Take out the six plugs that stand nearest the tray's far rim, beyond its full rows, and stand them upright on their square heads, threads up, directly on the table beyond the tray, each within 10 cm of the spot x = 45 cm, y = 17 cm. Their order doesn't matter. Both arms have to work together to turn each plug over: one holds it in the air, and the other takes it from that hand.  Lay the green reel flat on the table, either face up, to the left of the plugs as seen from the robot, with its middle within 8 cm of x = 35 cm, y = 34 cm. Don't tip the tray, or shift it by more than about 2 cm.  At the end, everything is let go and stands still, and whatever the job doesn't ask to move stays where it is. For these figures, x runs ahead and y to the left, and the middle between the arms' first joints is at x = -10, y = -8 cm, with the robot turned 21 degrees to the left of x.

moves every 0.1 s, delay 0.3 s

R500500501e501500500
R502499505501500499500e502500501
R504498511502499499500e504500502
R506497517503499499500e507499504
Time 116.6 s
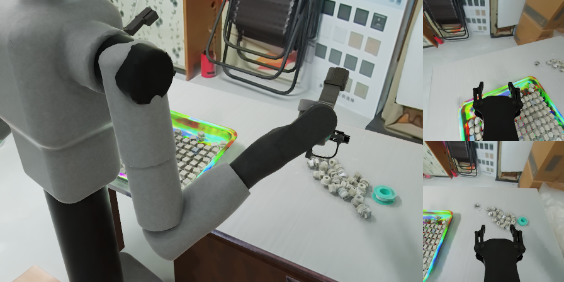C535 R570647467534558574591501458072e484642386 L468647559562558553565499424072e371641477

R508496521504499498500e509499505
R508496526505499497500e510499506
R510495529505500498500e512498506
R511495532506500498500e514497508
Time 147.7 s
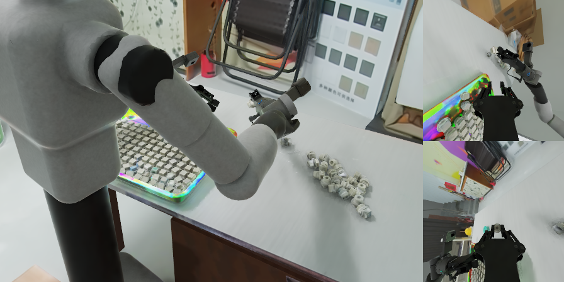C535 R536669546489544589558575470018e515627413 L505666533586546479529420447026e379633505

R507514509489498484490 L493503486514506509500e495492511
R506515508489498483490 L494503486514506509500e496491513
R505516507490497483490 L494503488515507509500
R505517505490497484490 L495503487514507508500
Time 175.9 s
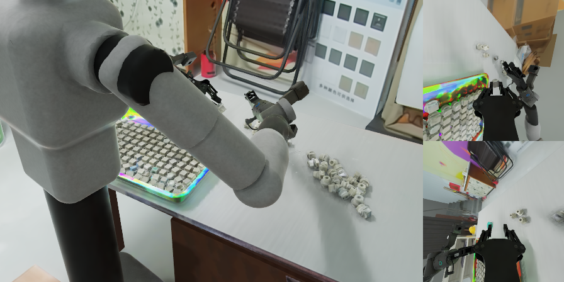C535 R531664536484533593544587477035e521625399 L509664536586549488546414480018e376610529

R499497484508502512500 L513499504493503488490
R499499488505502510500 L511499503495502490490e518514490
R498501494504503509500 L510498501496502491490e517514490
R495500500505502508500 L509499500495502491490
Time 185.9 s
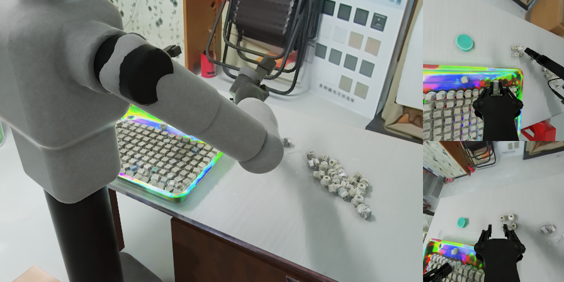C535 R527673546504565576583540461034e523620415 L485670538554581524581459457015e373597535

R505492487509503516500 L520496504491502486504
R505492487510503516500 L521497504490501485500e497515493
R505494485510503516500 L521497503489501485490e499518491
R505495485509503516500 L520498502489501485490
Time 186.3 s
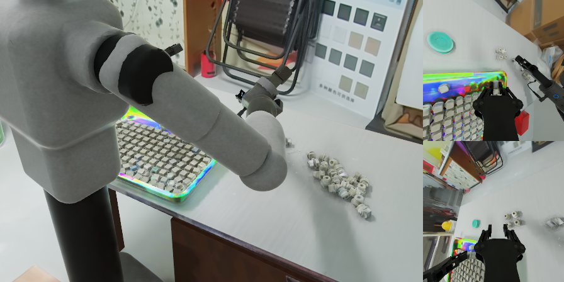C535 R528668541493553585569564466034e524622406 L494667538572569511567436462015e370599533

R506496485509504516500 L522497503490501485504
R506497484509504516500 L522498502490502486500
R506498483509504515500 L522498502490502485490
R505497484509503515500 L522497502490501485490e515525488
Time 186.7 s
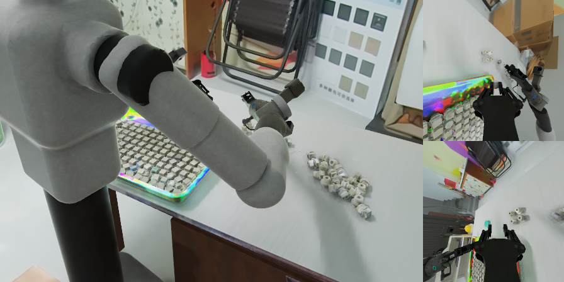C535 R529665536485537592549583475034e522625398 L504664539586550500548417471015e371605530

R504500490505502509500 L512501501494500492504e508520489
R503500492504502508500 L510501501494500493500
R501495492506502510500 L513498500494501491490
R500499490505502509500 L514499499494501492490
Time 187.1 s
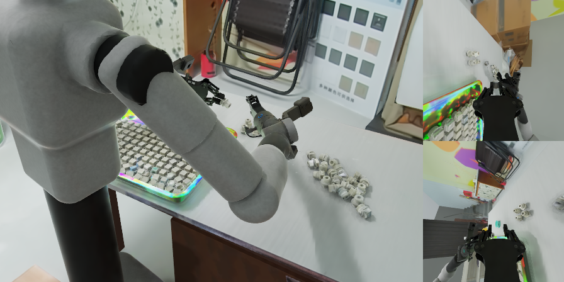C535 R531664530483523596532593483034e520627393 L512663539594533492531407481015e377612528

R500500493503501506500 L508500499496501495504
R498500498503501507500 L506500500496500494500e508514490
R497498501505502508500 L506499499495500492490e509516488
R494500502504501507500 L506501498495500493490
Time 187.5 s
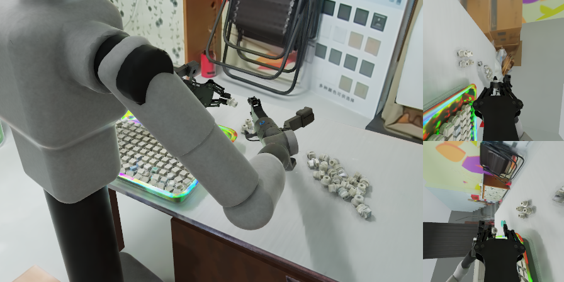C535 R530662528483514597520597489034e518628391 L516662538597521488520403488015e381617525

R496501502504501507500 L505501499496501494504
R498499502503501505500 L504501499497501496500
R497501502503501506500 L504501499497500496490
R496499503504501507500 L504499497496501493490
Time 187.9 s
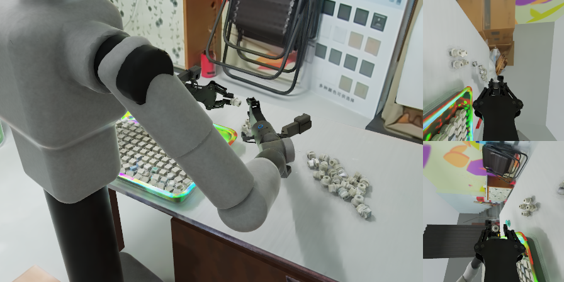C535 R529661529483506598509599496034e515630392 L519662537598509485509401494015e385621522

R496501502503501506500 L504501496496501494504
R499501501502501503500 L502504498
L500502499500500500490
hold
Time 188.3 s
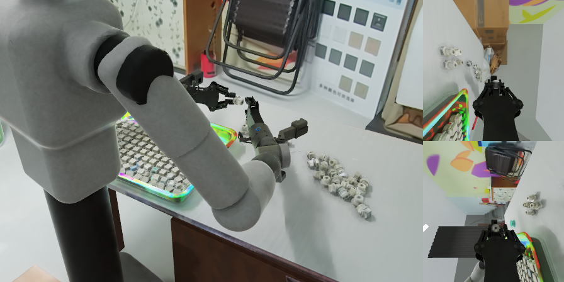C535 R527661529484500599501600500034e514631394 L520661537599500484500400500015e389622520

L499501499500500500504
L500501499
L500501500500500500490
hold
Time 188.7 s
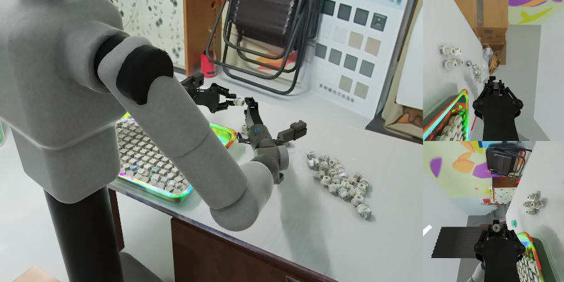C535 R527661530485500599500600500034e513632394 L520662536599500484500400500015e390623520

L500500500500500500504
hold
L500500500500500500490
R496499502
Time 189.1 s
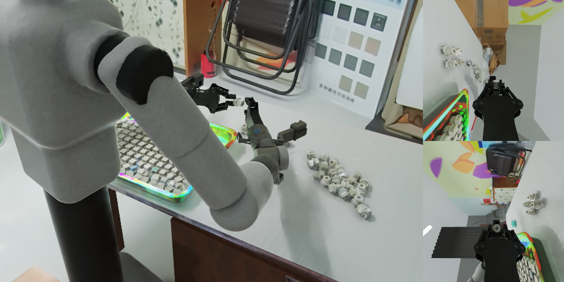C535 R527661530485499599500600501034e513632394 L520662536599500484500400500015e390623520

R492499505 L500500500500500500504
R490499507
R489499507 L500500500500500500490
R491500505
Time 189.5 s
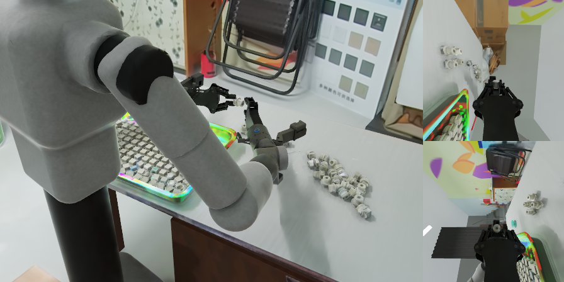C535 R526661530485499599500600501034e512632394 L520662536599500484500400500015e390623520

R493500504 L500500500500500500504
R496500502499499500476
R498500501499499500476 L500500500500500500490
R499499501500500500485
